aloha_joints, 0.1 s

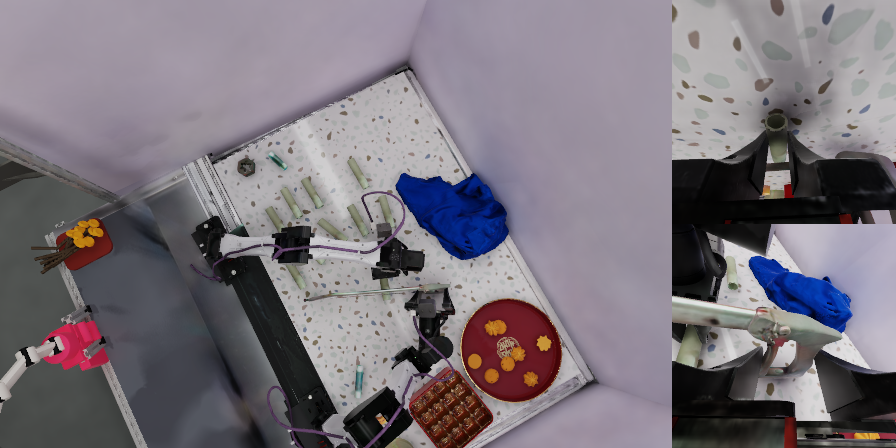R joints 7 113 51 49 -46 -32, 470 -142 100, 60 79 -16, 77 -51 38, 71. L joints -38 148 135 -77 -1 -103, 381 -31 19, 1 1 -100, 91 -41 1, 25. Camera 219 -13 1434, 9 13 -99, 84 -54 0
[-0.657, 2.584, 2.363, -1.344, -0.018, -1.806, 0.28, 0.114, 1.977, 0.889, 0.862, -0.797, -0.560, 0.80]

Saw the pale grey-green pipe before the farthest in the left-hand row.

[-0.661, 2.580, 2.338, -1.316, -0.013, -1.805, 0.00, 0.080, 2.011, 0.967, 0.787, -0.821, -0.610, 0.34]
